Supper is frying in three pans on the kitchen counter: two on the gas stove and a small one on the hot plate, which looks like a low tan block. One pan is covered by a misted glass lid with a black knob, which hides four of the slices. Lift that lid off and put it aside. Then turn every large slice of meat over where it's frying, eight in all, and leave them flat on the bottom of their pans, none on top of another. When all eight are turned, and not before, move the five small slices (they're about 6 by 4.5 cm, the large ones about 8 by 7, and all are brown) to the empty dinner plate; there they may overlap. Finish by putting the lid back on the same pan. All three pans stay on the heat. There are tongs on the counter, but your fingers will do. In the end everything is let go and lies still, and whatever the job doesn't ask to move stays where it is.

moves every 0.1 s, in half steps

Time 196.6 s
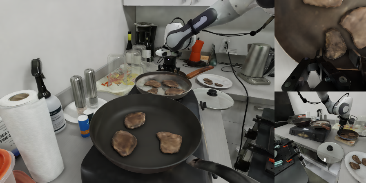C529 R549612481500600498591499459060e617495400

R498506512506504499500
R498504512506504499500
R498504512506504499500
R499504508
R497504504
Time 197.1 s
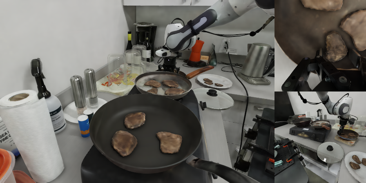C529 R549613482500600500591500458060e617496400

hold
hold
hold
hold
hold
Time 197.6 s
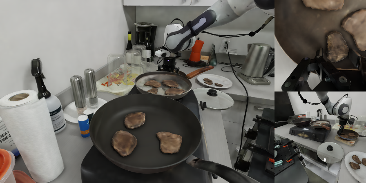C529 R548613482500600501590500457060e616496400

R502498500500500500460
R502498500500500500460
R502498498500500500460
R503502496498500500460
R503504494498500500460
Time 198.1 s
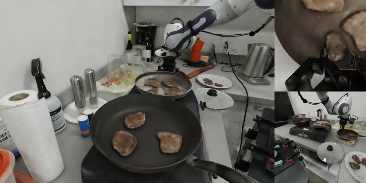C529 R548612483500600501590500457043e616496399

R503504494498500500460
R503492494498500500460
R503478494
R503442494
R503406494
R503386492
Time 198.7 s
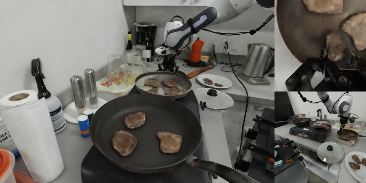C529 R548607484500600502590501457042e616494399

R504380487
R503412482
R504446478494500501490
R506474477493500503490
R506490477491500503490
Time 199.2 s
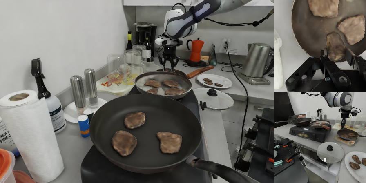C529 R548596485501600504591500458042e618488396

R504490476491500503490
R502486478493500503490
R501484482493500503490
R502486486
R502490490
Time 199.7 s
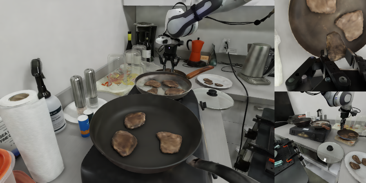C529 R548595483500600501590500457042e619487396

R501496496
hold
hold
R500504502
R499502504
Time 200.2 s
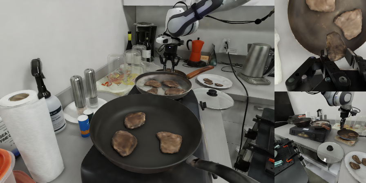C529 R548594482500600500591500458042e619486396

R499502504
R499502504
R499502504
R497502504
R497502504
R497502504
R511502508502506500490
R524504512502510500490
R559506524502524500490
R588508533502536500490
R625510543502550500490
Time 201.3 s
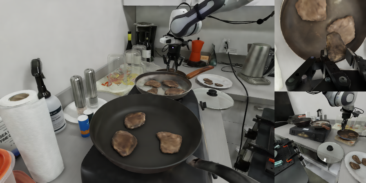C529 R556596486500600499586500449042e622486397

R648508549502558500490
R662506549502564500490
R666506548504566499490
R663512545504568499490
R659516544504568499490
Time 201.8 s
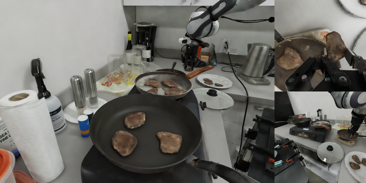C529 R587599497500600499561499421042e632483399

R655524544502566498490
R655530546502566498490
R652536549502566498490
R649544553504566501490
R643552556504566501490
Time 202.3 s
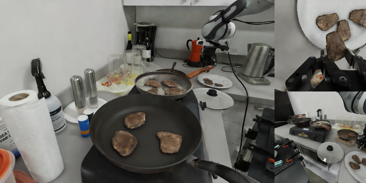C529 R619603505500600498525499403042e641485402

R638554561504564499490
R614552559504554499490
R592550558504546499490
R555542548504532499490
R528534537504522499490
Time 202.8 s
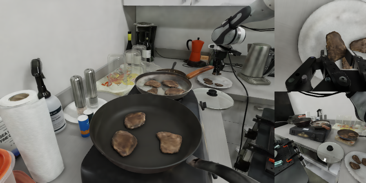C529 R640611511499600499497499400042e648491406

R507524530504514499490
R498514522504510499490
R497508520504506499490
R497506518502506498490
R497506518502504498490
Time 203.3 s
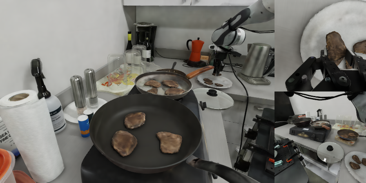C529 R641612512499600499493499400042e648493407

R497508516502504498490
R498510512
R499508508
R499504504
hold
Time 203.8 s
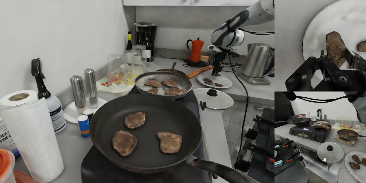C529 R640614514499600500492500400042e648496408

R504498501
R504496501
R504498499
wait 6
R501510496
R501520496
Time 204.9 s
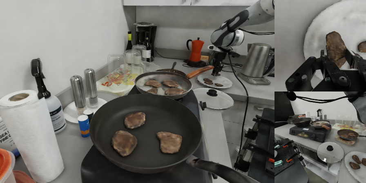C529 R640614514500600500492500400042e648496408

R500538498
R500552500
R502550502
R501544506
R500528510
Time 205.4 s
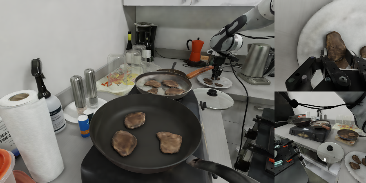C529 R640621512500600499492499400042e647499409

R500514512
R500504512502500498514
R500500512502500498513
R502500512502500498513
R502502511502500498508
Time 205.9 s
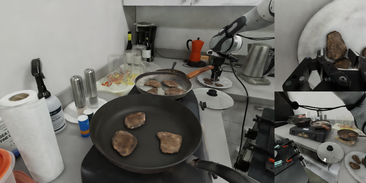C529 R640622513500600499492499400055e647500409

R503502507
R501504504
R500504502
hold
hold
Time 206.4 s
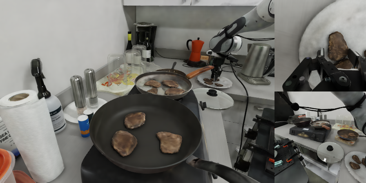C529 R640622514500600500492500400055e647501410

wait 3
R500488500
R500476500
R491450490500498500532
R481428479500496500532
R458402450498490500530
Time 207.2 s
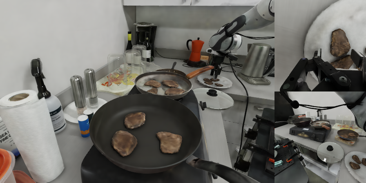C529 R639618516500600502493502400070e646498408

R436384423496486501521
R413376390494480501513
R397374365494476501500
R391378350492472501500
R390382342494470499500
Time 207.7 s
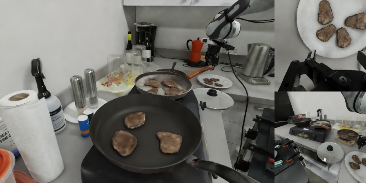C529 R621598505500600503505503400087e642480399

R395384341494470499500
R400386342494470499500
R402386342494472499500
R406386345494472497500
R404392344496470497500
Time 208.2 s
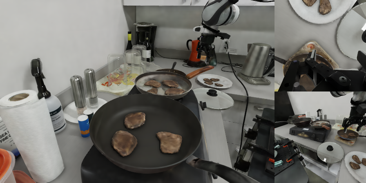C529 R598579484499600502522502403087e637463383

R404400346496470497500
R400418344496470497500
R398434343497470495500
R394456343497468495500
R392474342497468495500
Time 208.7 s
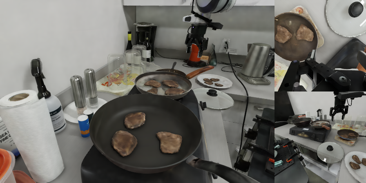C529 R574566461498600502540502409087e634454369

R392490344497466495500
R393500349497466495500
R393504353499466496500
R392506356499468496500
R390506358501468496500
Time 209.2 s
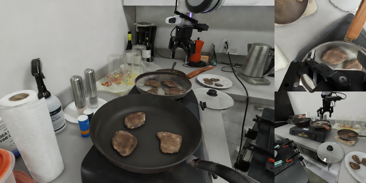C529 R549566436499600500558501419087e629452362

R389508362500468498500
R386510366500466498500
R382514369500466498500
R387516384500470498500
R393516399500472500500
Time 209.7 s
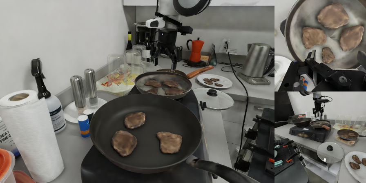C529 R526567411500600501573501432087e623453359

R417512425498480500500
R440510447498484500500
R468506472498490498500
R486504488498494498500
R497502493
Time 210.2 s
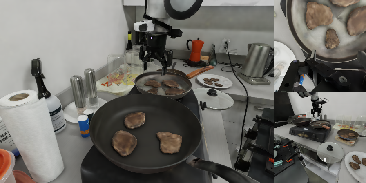C529 R516568404498600501578502438087e618456361

R503500492
R503498492
R506498491
R506498491
R505498493
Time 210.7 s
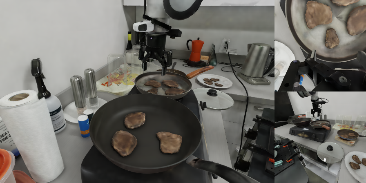C529 R516568403499600501579501438087e618456361

R505498497
hold
hold
hold
hold
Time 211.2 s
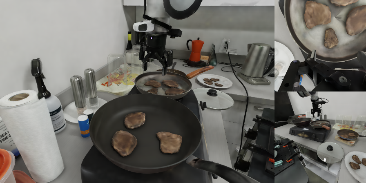C529 R516568403500600500579500438087e618456361

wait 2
R500508500
R500518500
R500538500500500500477
R500556500500500500477
R498574500500502502480
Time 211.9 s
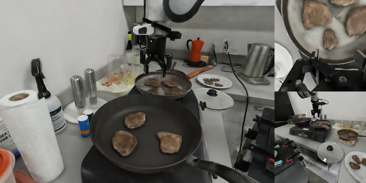C529 R517572403501600500579499439071e617457362

R496586501500502502489
R498584502
R497576504
R495562503503504505500
R496550501503504505500
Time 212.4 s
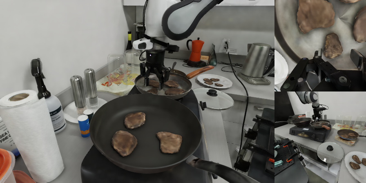C529 R517585403501600499580498440065e613462367

R496538499504504503500
R496530499504504503500
R496522499504504503500
R496518501506504503500
R496514501506504503500
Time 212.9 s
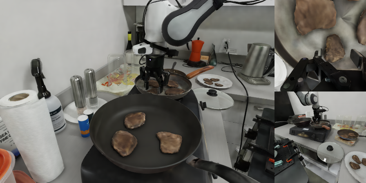C529 R517588403501600499580498440065e612463369

R496512501504504503500
R496510499504504503500
R498510500504504503500
R498508500
R500506498
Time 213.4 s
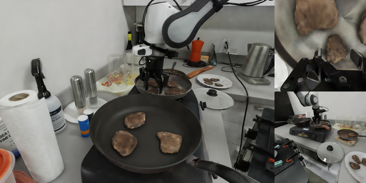C529 R516590403501600500579500439065e611463368

R502502500502502502460
R502498500500500500460
R504498501500500500460
R504500501500500500460
R506502499500500500460
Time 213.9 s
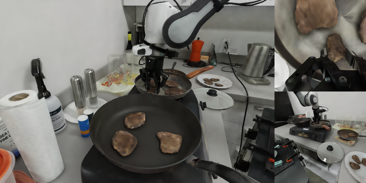C529 R516589403500600501579501438043e611463368

R506502499500500500460
R506490499500500500460
R506478499500500500460
R506440499
R506404499
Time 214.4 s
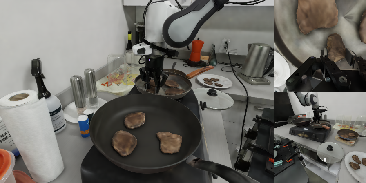C529 R515587403499600502579502438042e612462367

R509386497
R510382491
R510414487494498497490
R510448487492496497490
R510474487490496498490
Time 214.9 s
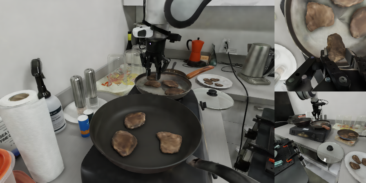C529 R516573404499600505578504437042e616457362

R508488489490496498490
R506490489490496498490
R506490487490496498490
R504490490492498499490
R501490494
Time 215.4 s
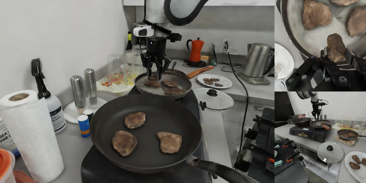C529 R517572403500600501578501438042e617457362

R500492498
R498494500
hold
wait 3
R511500508500508500490
R520498513500516500490
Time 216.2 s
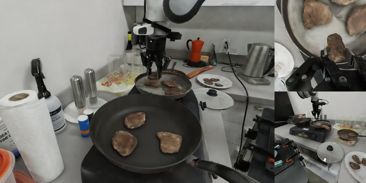C529 R516571403500600500578500438042e618457362

R541494531500538500490
R562492543502556498490
R590488559502578498490
R607486566502594498490
R618482572502602498490
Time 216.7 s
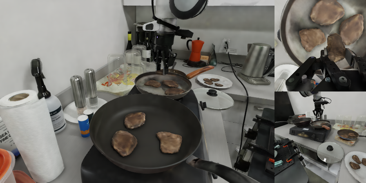C529 R528569413500600498548498412042e622454361

R622482573504606499490
R620482572504608501490
R618484570504610501490
R616484570504610501490
R614486570504610501490
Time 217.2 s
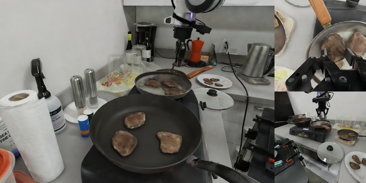C529 R549565428501600498484498401042e630450357

R614486570504610501490
R612486569504610501490
R612488571504610501490
R612488571502610498490
R612498569502608498490
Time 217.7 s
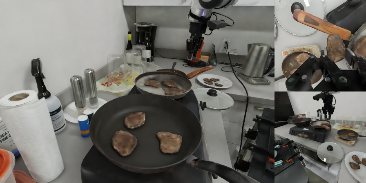C529 R569562443500600499425500434042e635448356

R612506569502608498490
R610524569502608498490
R610540571503610496490
R608558572505610497490
R604576580507608495490
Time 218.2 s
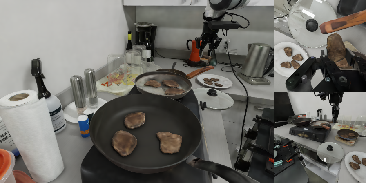C529 R590564456501600499400501495042e639449359

R604588584509608493490
R607594589510608491490
R609596591512606490490
R608592597514606490490
R607590599514606490490
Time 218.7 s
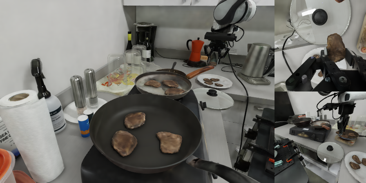C529 R610578470503600502420501559042e638454369

R607590601514606490490
R609590603514606490490
R609592603515606492490
R607594603517606495490
R605594602517606495490
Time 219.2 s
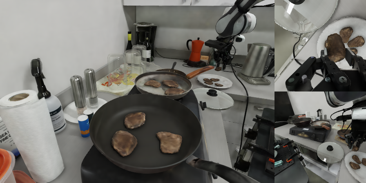C529 R629590483508600504467498595042e636461381

R603594600519604495490
R599594599519600495490
R585588589517586497490
R572582579515572496490
R549566561513550496490
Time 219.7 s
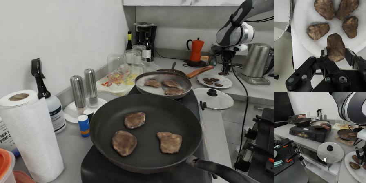C529 R648605498512599507529490595042e634475394

R533554548509534495490
R517536533507520495490
R510524524505512497490
R507516517505508497490
R508514513505504497490
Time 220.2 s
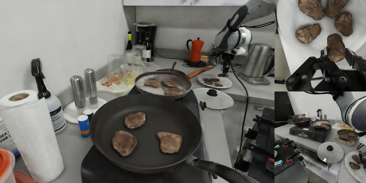C529 R650608501513599508538488592042e633480398

R508514511503504496490
R509514510503504496490
R509514510
R505510507
R501506504
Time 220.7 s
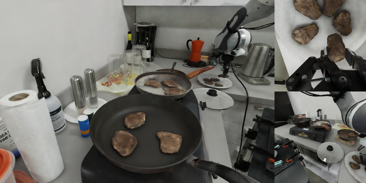C529 R651610502514599508540487591042e633481398

hold
hold
R498496500
hold
hold
